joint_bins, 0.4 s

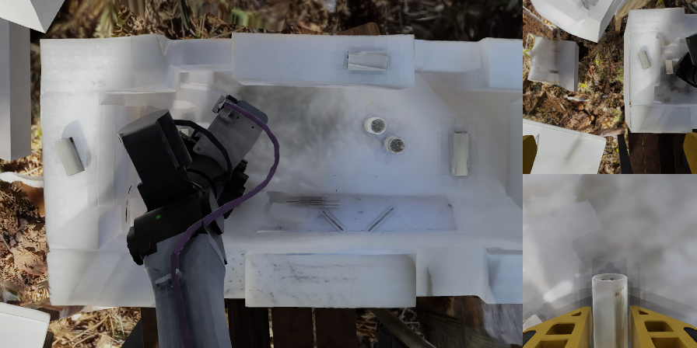R joints 22 124 67 -21 14 54, 387 -31 18, 29 -14 -95, -54 -84 -4, 20. L joints 14 77 98 -83 5 12, 275 200 389, 48 2 -88, 1 -100 -1, 93. Camera 442 -113 869, -10 3 -99, 0 -100 -3

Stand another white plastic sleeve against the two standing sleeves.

131 141 153 96 134 191 22 128 128 128 128 128 128 255
